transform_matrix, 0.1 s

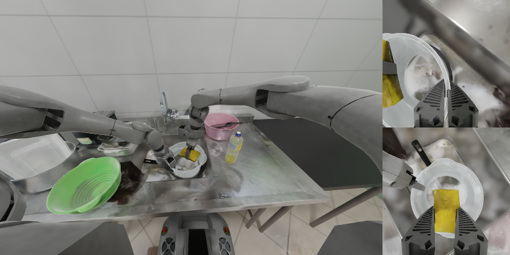R 393 38 177, 12 13 -98, 89 -45 5, 68. L 335 153 89, 14 -19 -97, -70 68 -23, 5. Base. Camera -110 25 718, 84 0 -55, 0 -100 -1
right matrix: 0.437 0.891 0.121 0.393 0.883 -0.451 0.131 0.038 0.171 0.050 -0.984 0.177; gripper: 0.068
left matrix: -0.703 -0.698 0.137 0.335 -0.710 0.679 -0.187 0.153 0.038 -0.228 -0.973 0.089; gripper: 0.005
base: 0.000 0.000 0.000

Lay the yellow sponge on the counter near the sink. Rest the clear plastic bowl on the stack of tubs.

right matrix: 0.437 0.891 0.121 0.378 0.883 -0.451 0.131 0.021 0.171 0.050 -0.984 0.194; gripper: 0.067
left gripper: 0.000
